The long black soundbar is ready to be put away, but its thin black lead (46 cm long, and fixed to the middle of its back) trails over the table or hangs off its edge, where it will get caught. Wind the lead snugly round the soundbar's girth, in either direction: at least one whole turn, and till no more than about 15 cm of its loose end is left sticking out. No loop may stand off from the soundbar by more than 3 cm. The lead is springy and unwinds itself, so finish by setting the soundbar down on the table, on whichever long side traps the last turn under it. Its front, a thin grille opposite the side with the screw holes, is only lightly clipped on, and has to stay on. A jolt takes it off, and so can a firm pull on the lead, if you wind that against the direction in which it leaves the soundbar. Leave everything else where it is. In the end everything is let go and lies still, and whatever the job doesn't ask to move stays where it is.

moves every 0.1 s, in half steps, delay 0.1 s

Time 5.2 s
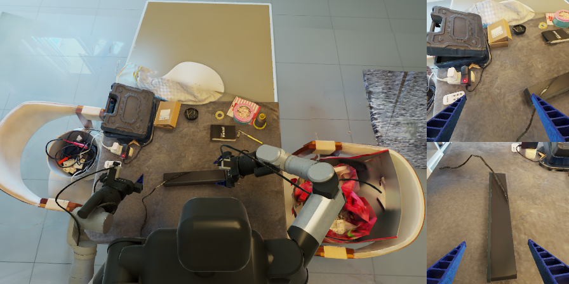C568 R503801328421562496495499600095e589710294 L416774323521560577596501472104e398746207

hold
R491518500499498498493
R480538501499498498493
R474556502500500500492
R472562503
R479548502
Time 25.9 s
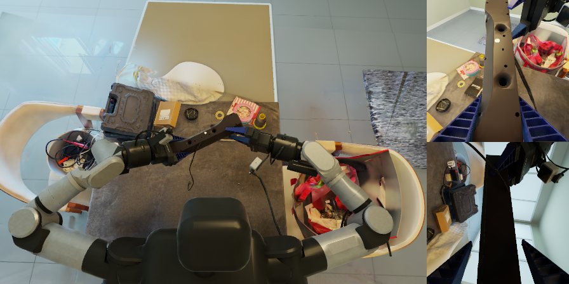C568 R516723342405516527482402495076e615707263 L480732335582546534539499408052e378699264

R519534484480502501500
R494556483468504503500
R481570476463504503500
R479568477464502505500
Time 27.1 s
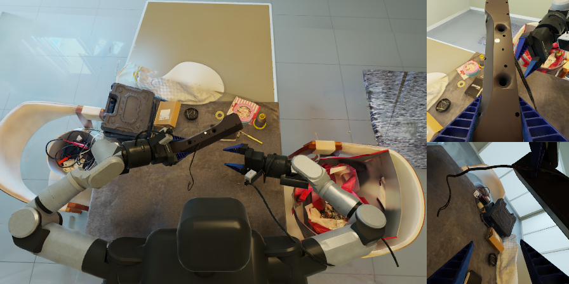C568 R511755331405524520491417556071e614713263 L480732335582546534539499408052e378699264

R480568479464502505500
R481568481464502505500
R481568481466504504500
R481568481466504504500
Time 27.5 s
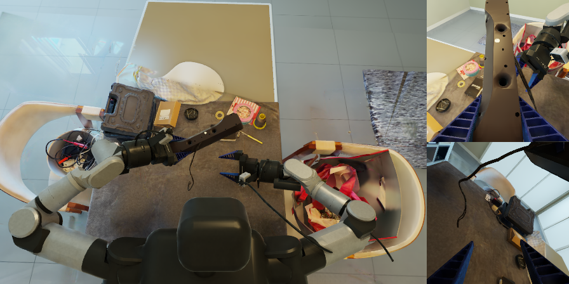C568 R507769326405525516495434575071e611719266 L480732335582546534539499408052e378699264

R481566481463502503495
R481566481463502503494
R482568482464504505500
R490542489479502502500
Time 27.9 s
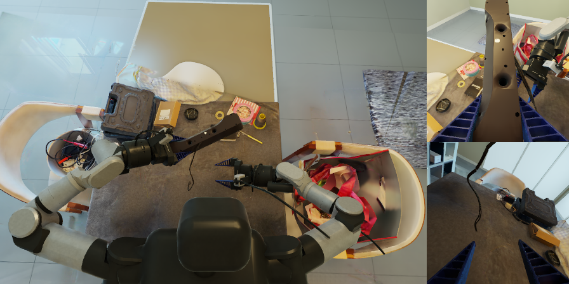C568 R503782322404526511498456590066e607725269 L480732335582546534539499408052e378699264

R490542489480502501500
R483554484471504504500
R488542486479502502500
R493536490482502500500
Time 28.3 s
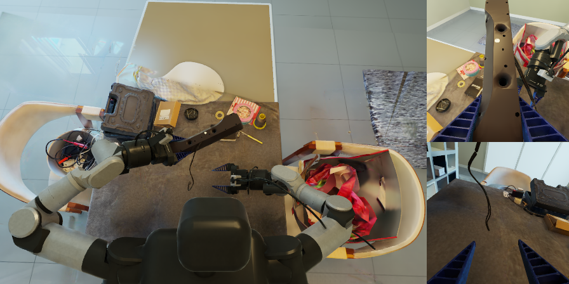C568 R500792319404526508501473596066e602731271 L480732335582546534539499408052e378699264

R490540489479502502500
R489542488479502502500
R492534493483502502500
R493526495488502502500
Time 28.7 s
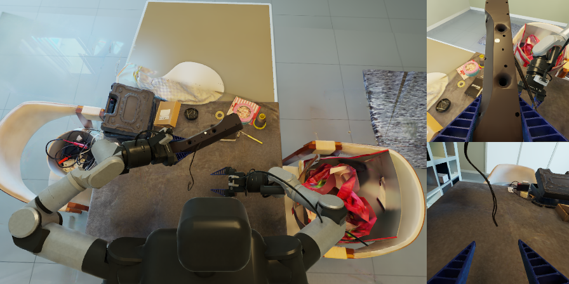C568 R498799317403525506502487599066e599735272 L480732335582546534539499408052e378699264

R495522496489502501500
R497518495489500501500
R497514495491500500500
R496512497494500501500
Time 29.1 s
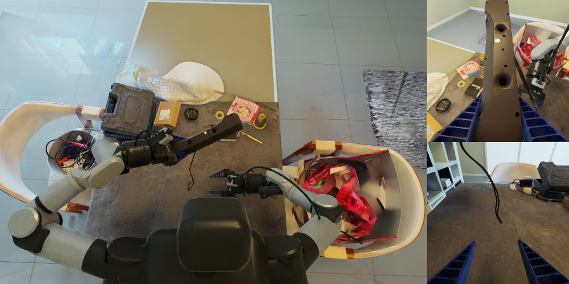C568 R497803316403525504503494600066e596738273 L480732335582546534539499408052e378699264

R495512498494502501500
R496514497493502499500
R498512496494500501500
R499508498
